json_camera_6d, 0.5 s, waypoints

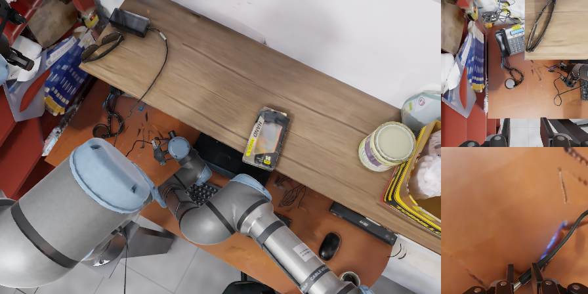R -185 -5 1758, -13 -3 99, -41 -91 -7, 22. L -490 -211 1023, 8 9 99, 88 46 -11, 35. Camera 1724, 0 -24 -97
{"right": {"position": [-0.185, -0.005, 1.758], "rotation": [-0.905, 0.411, -0.105, -0.405, -0.911, -0.075], "gripper": 0.022}, "left": {"position": [-0.490, -0.211, 1.023], "rotation": [0.466, -0.884, 0.036, 0.881, 0.460, -0.114], "gripper": 0.035}}

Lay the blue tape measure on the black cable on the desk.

{"right": {"position": [-0.180, -0.007, 1.732], "rotation": [-0.905, 0.409, -0.112, -0.403, -0.912, -0.079], "gripper": 0.062}, "left": {"position": [-0.490, -0.211, 1.023], "rotation": [0.467, -0.883, 0.036, 0.880, 0.461, -0.113], "gripper": 0.035}}
